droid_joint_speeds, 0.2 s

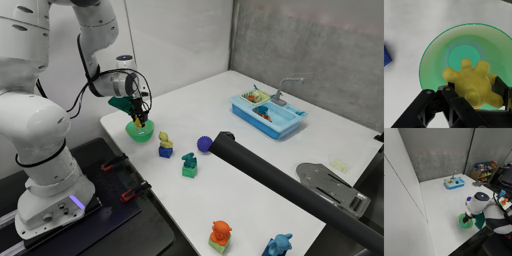R joints 26 27 7 -140 -16 167 34, 387 275 108, 1 0 -100, -25 97 0, 55. Camera 62 -545 752, 50 60 -63, 77 -64 0

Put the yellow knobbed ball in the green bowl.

[0.09, 0.23, -0.10, 0.09, -0.03, 0.15, 0.04, 0.83]
